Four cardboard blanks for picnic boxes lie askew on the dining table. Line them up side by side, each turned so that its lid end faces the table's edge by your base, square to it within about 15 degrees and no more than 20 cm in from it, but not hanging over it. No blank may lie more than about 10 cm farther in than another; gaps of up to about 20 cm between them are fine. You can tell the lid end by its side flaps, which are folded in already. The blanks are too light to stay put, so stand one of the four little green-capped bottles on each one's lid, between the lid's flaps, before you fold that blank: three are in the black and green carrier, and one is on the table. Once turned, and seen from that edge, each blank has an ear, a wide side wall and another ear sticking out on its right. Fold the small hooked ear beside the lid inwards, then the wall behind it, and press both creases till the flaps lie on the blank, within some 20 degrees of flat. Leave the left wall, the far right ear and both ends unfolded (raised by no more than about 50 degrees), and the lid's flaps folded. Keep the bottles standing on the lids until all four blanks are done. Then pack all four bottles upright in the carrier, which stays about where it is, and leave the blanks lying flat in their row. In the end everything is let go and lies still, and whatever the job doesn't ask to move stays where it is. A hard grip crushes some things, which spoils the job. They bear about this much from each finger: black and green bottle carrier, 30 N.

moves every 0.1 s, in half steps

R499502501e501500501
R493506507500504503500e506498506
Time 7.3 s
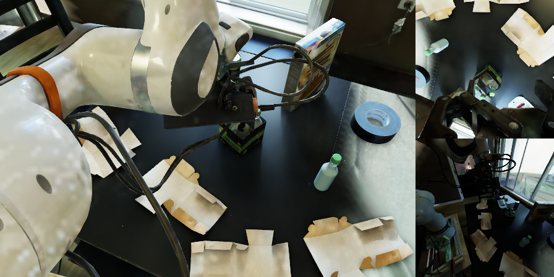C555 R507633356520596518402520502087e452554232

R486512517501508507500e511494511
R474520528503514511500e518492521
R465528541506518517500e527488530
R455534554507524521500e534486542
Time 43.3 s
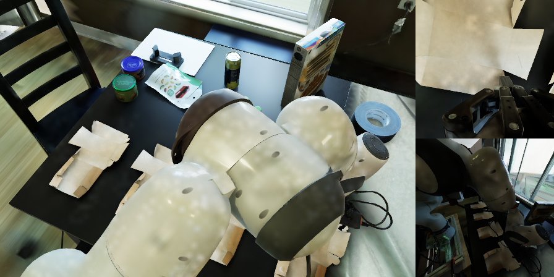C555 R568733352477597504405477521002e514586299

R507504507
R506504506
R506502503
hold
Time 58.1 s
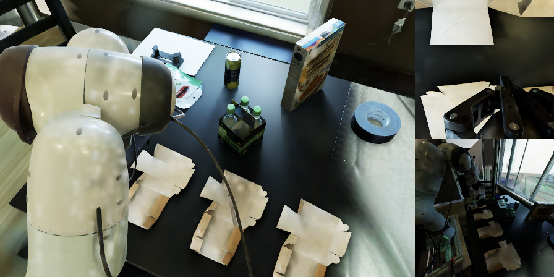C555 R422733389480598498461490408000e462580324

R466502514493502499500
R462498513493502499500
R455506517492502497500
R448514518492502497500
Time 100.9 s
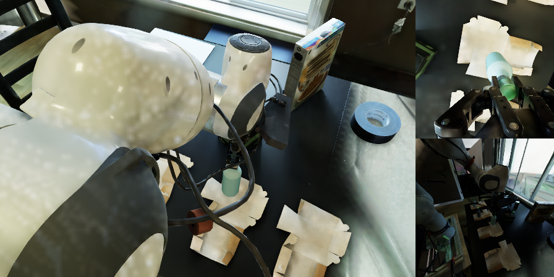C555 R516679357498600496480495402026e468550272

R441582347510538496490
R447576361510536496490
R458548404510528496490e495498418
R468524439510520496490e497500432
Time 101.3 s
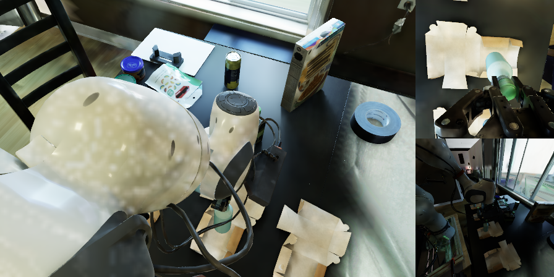C555 R510693335498600495461495408026e467550263

R476502473510512496490
R479492493510506496490
R479490501510502496490
R479492501510502496490
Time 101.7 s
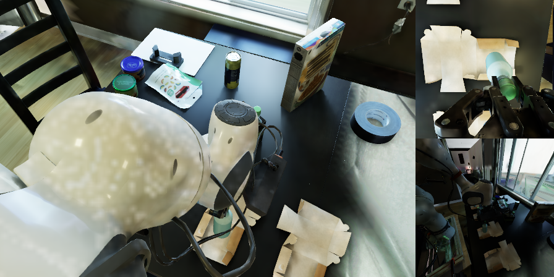C555 R510694333499600497458496409026e467549260

R480494500508500497490
R479494499507500496490
R480494497506500497490
R484494499
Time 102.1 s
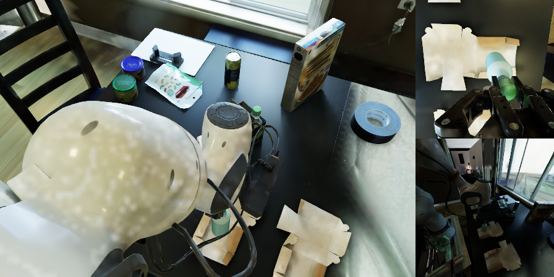C555 R509694333500600498458498409026e467549258

R492494500
hold
R504498501
R507502501
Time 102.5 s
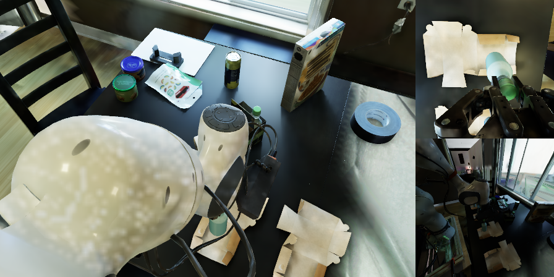C555 R507692333500600501458501409026e467550255

R506504500
R506504500
R504504501
R504504501
R504504501
R504504501
R504504501
R506502503
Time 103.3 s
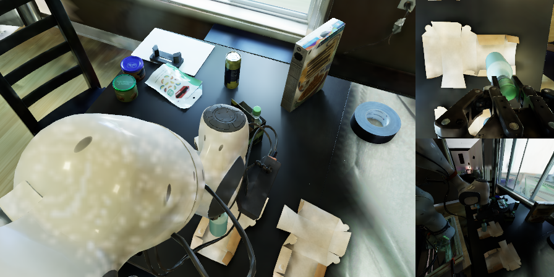C555 R507693333500600500457500410026e467550255

R504500504
hold
hold
hold
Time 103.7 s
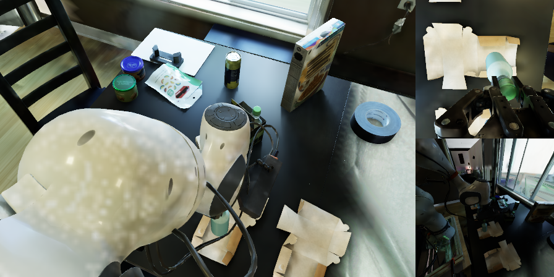C555 R508693333501600500457500410026e467549256

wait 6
R503520500503500500490
R508540503504500501490
R507558501
R504570499
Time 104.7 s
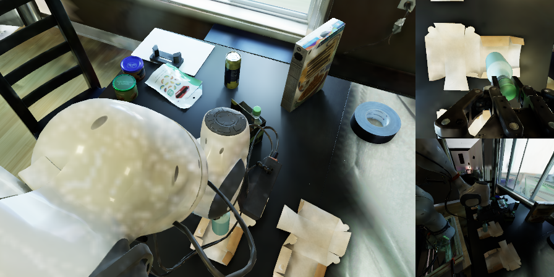C555 R509697334501600501457502410026e468550261

R501560496
R501548496
R503528497
R504512499
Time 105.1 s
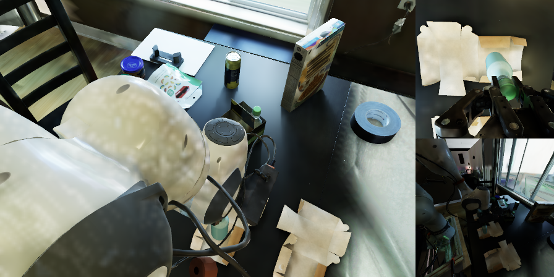C555 R508703334501600500457500410026e469550269

R504502499503500503522
R504498499503500503522
R503498497503500503522
R501500496503500503514
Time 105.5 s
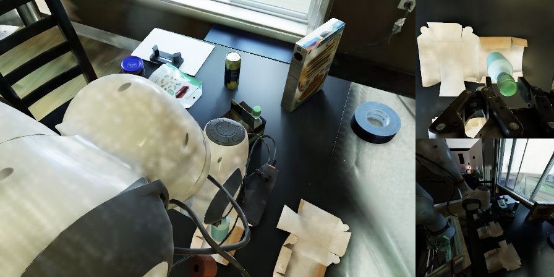C555 R509703334501600500457501410046e470550270

R528498477
R558496462500500503500
R596500449499500510487
R623504442497500514487
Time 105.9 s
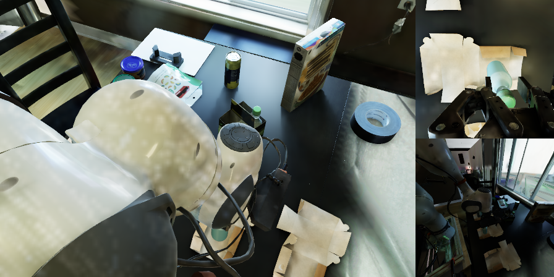C555 R516703331499600501457501410039e471551271

R633548461494498520464
R634592485491498523474
R619640520486496525466e572608745
R607676545482494527476
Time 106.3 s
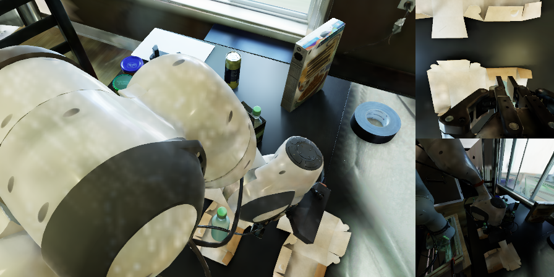C555 R534709330489599502455497411008e477557286

R573680548483492520486
R544672544487494516500
R518636524493496510500
R506598514499498507500
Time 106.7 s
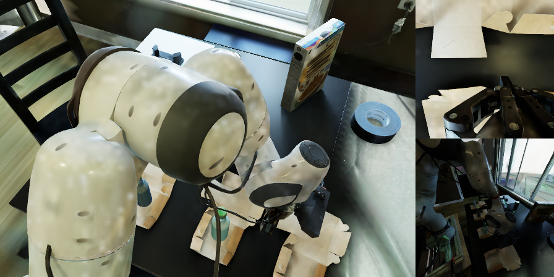C555 R539732336483598494459487410000e486574311

R499556510503500506500
R497530508506502503500
R491514508506502503500
R484508507506502500500
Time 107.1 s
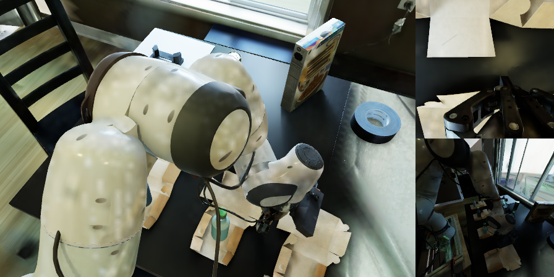C555 R537737338481598493459486410000e487578315

R480506506
R477504506
R475492500
R473480499
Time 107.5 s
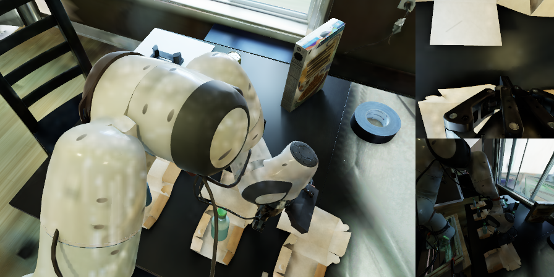C555 R534738341481598494460487409000e486578315

R466472500
R460464503
R452472506
R445482507
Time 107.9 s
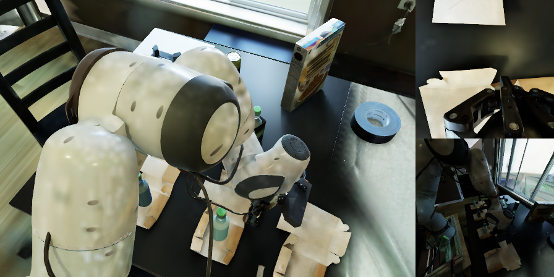C555 R529735344481598495461487409000e483576315

R448502504
R455518503500506500500
R472524494500506500500
R489528489500506500500
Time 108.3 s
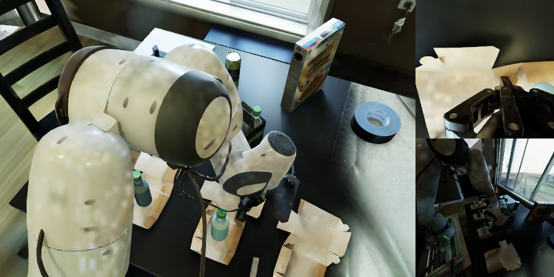C555 R523736347480598495462487409000e481576316

R500526483500508497500
R506524483501506499500
R506518486501506499500
R506514486
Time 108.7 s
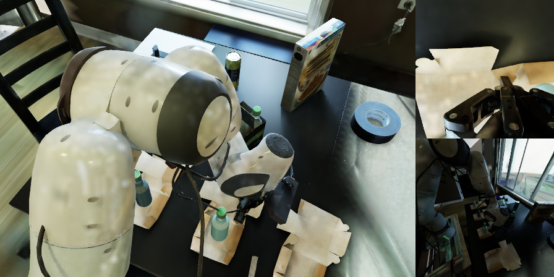C555 R522738347481598495460487409000e481576316

R518448504
R530384524
R528386523
R511406514
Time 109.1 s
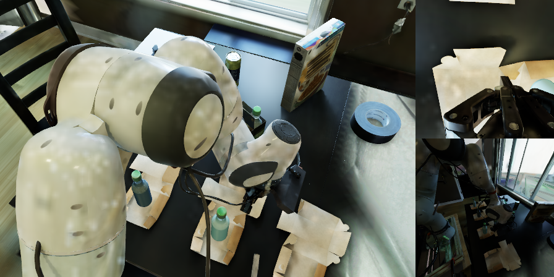C555 R527730350483598495460488409000e479573314

R494446497501506504500
R490480479496504504500
R490496470494504503500
R490500470494504503500
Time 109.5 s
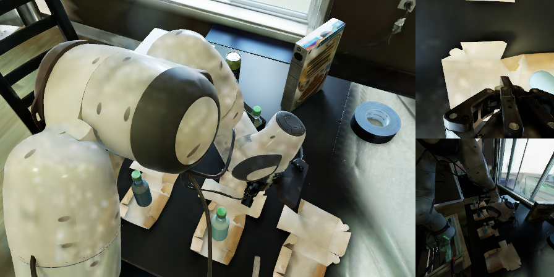C555 R527724353482598497460490409000e478570310

R494496477
R496494487
R497492497
R497490503
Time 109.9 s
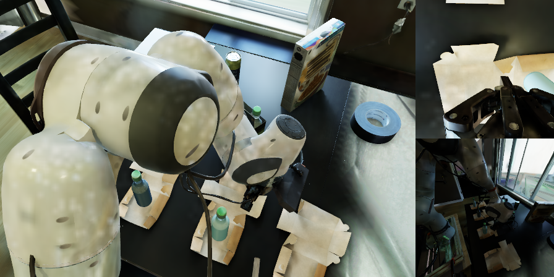C555 R526724349481598495458488410000e478569310

R499492504
R500496503
hold
hold
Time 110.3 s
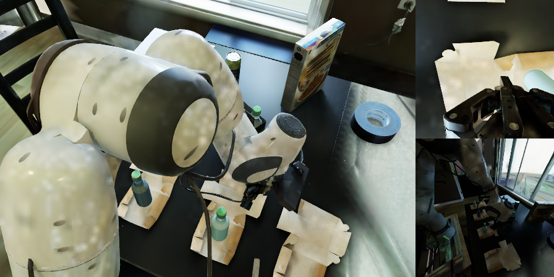C555 R526723350481598496458488410000e478569309

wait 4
R564512499500494500500
R623520499500488500500
R650542506500488500500
R654566513499490501500
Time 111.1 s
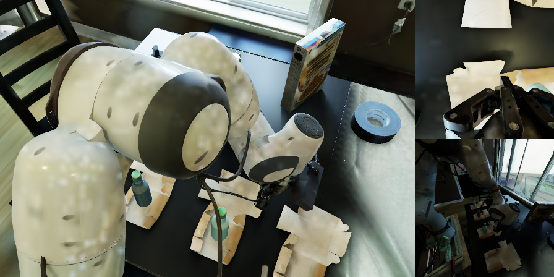C555 R539723349482598496460489409000e482572311

R605588514499492501500
R552600518499492501500
R510592524500492503500
R494576528503494503500
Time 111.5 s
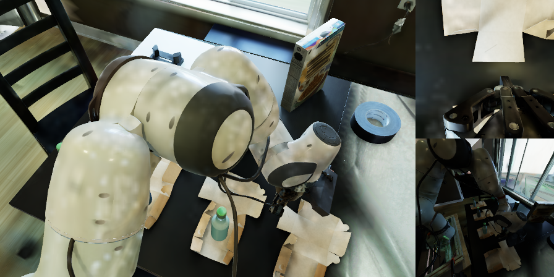C555 R547733348481598492461485409000e489581316

R494554531506496500500
R497538531507498499500
R497528528507498499500
R494522525507498499500
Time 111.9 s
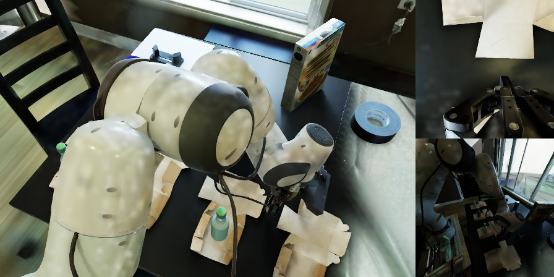C555 R545736350480598492463485409000e489583318

R491522525507500499500
R489520525507500499500
R484520527507500499500
R482518527506500497500
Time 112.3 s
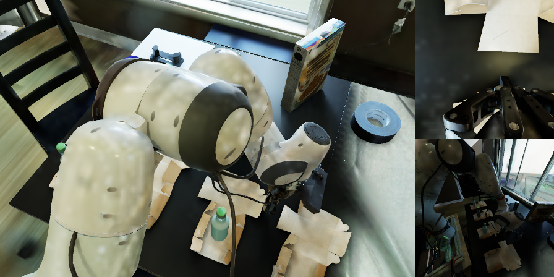C555 R542736352480598492463485408000e488583319

R477516525506500497500
R473512524506502497500
R472498523506502497500
R470482521506504497500
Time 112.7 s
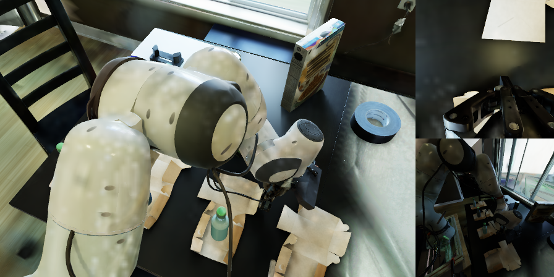C555 R539736354480598492465485408000e487583319

R465470524506504497500
R459462524506504497500
R448474524506504497500
R439490524
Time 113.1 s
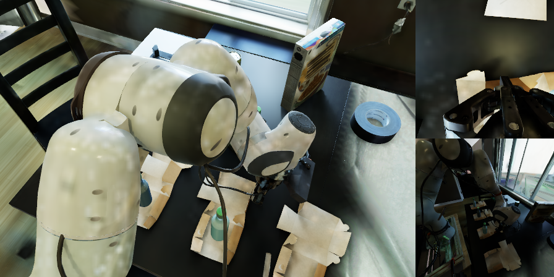C555 R534733357480598493464486408000e483580318

R441518523
R445538521
R465546515503504497500
R484550510503504497500
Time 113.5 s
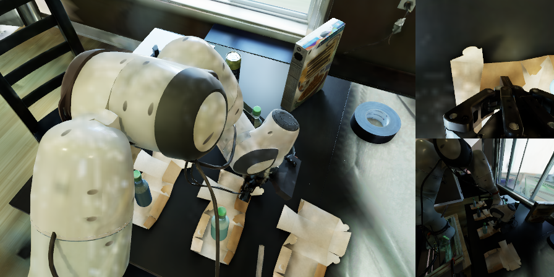C555 R526734360479598493465486407000e480579319

R500546508504504496500
R506542508504504496500
R506534511504504496500
R507526513506504497500
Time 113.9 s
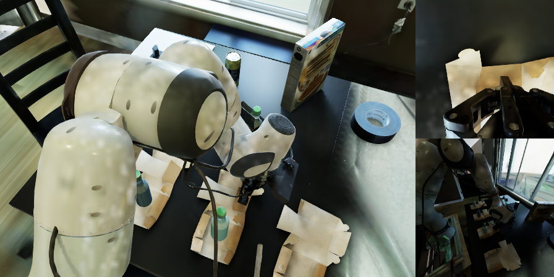C555 R525737359480598492464485408000e480580320

R508482514506504497500e504488487
R510440513504502499500
R511402511
R510370504
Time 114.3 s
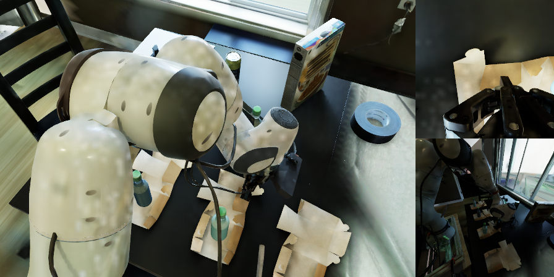C555 R527731360482598493464486408000e480577317

R500396500
R490432496
R484472493
R486498491
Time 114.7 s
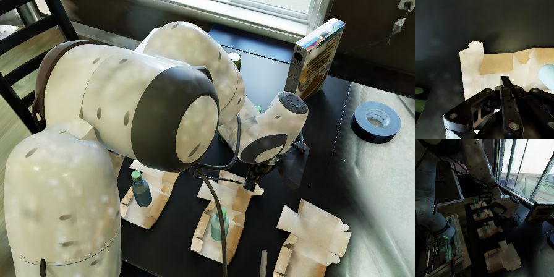C555 R528719361481598495463488408000e478570311

R490508493
R493508496
R497504500
R501502501
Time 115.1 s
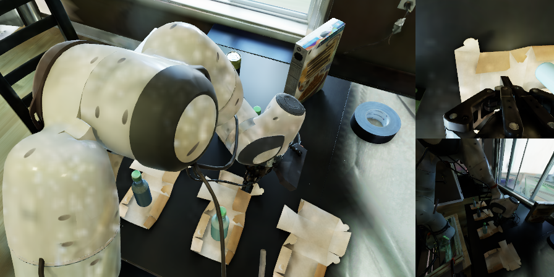C555 R526720360480598494463487408000e477570311

R506502503
R506502503
R506502503
R506502503
R504502504
R504502504
R504502504
R503502503
R503502503
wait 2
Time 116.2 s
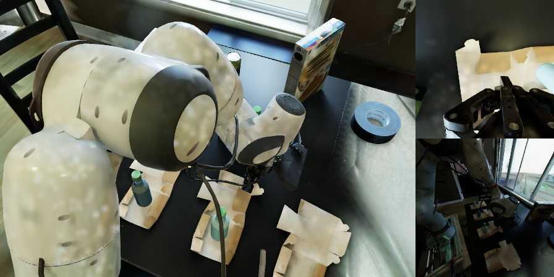C555 R527720360481598494463487408000e477570311

R503468514501498499514
R504434524503494497505
R506382540504490499516
R500338548506486500508
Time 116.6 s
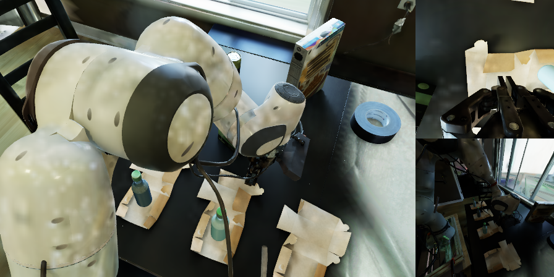C555 R530713364485599494467489406013e475568309

R496320558507482501527
R496320561507480501517
R498366583508470500524
R505412605508462497514
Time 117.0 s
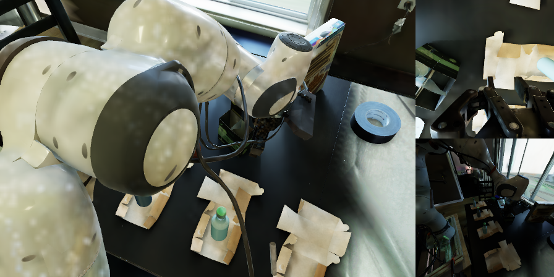C555 R532689377489599498477495403041e473562302

R514464633507448493506
R519500656506436492500
R528526667501430490500
R535538668500428489500
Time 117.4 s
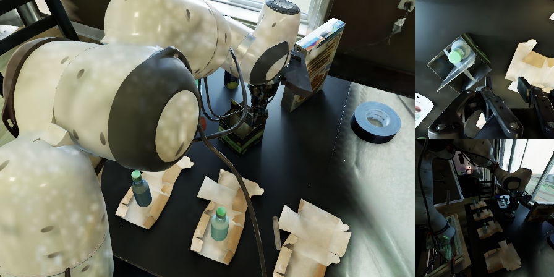C555 R533685399496600501505501400044e473568310

R539550647499432490500
R539552627499436493500
R532540578497452500500
R523524540497464503500
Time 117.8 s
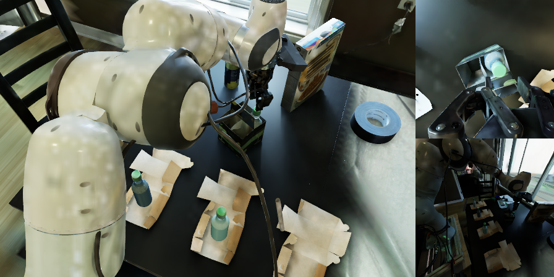C555 R537692417503600501532500405044e475581322

R516506513497478506500
R507494501499486507500
R501490499497490508500
R497492497497492508500
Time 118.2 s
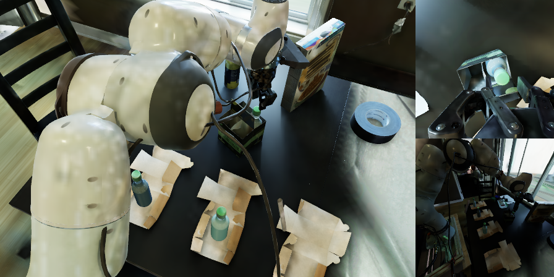C555 R538693418504600501537499407044e476583323

R497494497497492508500
R500496497499494507500
hold
hold
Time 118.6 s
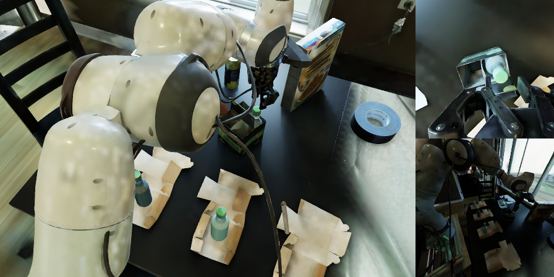C555 R539692417500600500540500408044e478583323

R497502500
R496504501
R496504501
hold
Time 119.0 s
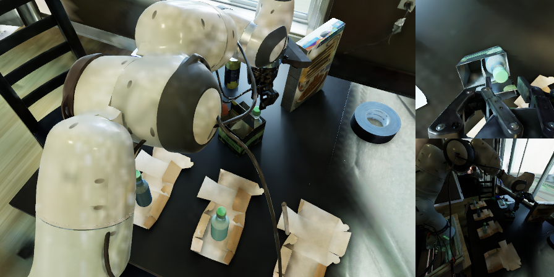C555 R538692417500600499540500408044e479584323

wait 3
R501526504504502499500
R503554506
R503570506
R503578506
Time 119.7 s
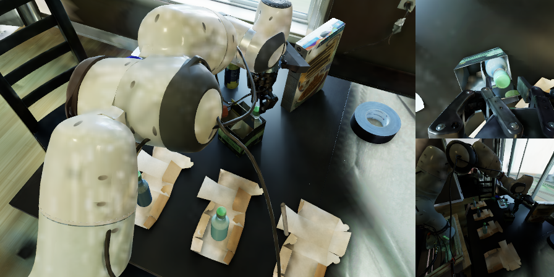C555 R539698417500600499540499408044e479586324

R500562506
R500542506
R501518507506500500500e516500496
R500504508507500501500e516494490
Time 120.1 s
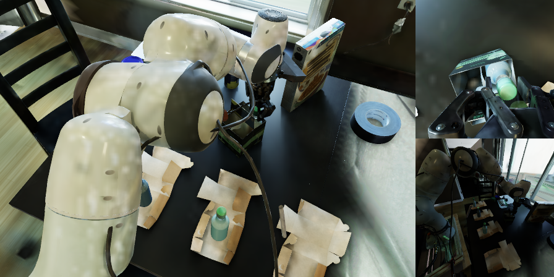C555 R538705417500600499540499408044e480589327

R503496506506500500460
R506492500504500499460
R503490497503500497460
R500492494500500497470
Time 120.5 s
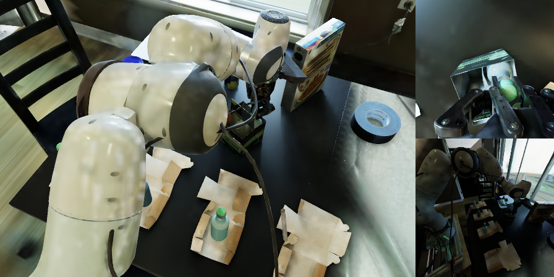C555 R538706418499600500540500408026e481589326

R497480492499500499474
R497468489499500499474
R497442489499500499474
R497416489
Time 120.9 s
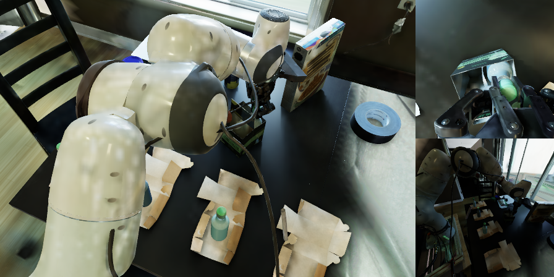C555 R538704418499600499540500409026e481588326

R496392490e501442459
R497376489e500438455
R497370486
R496370484
